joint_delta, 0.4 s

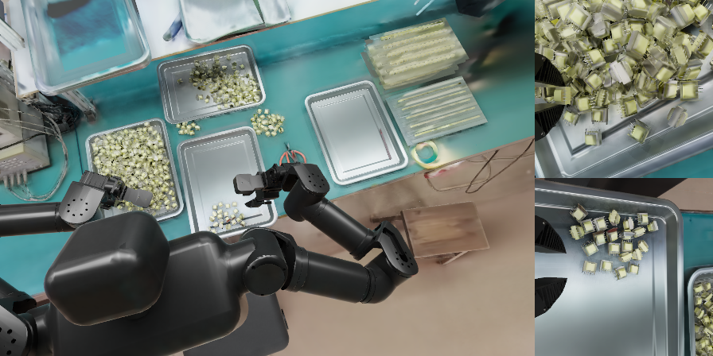R joints 52 -55 -31 -150 0 34 71, 216 -242 59, 4 49 -87, 100 -8 0, 25. L joints -95 42 -120 -137 -21 69 -80, 354 176 44, 15 25 -96, -85 52 0, 17. Camera -22 -232 1062, 27 -9 -96, -30 -95 0

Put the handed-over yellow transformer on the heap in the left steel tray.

R496492503505499490502501 L500498500498499504499513
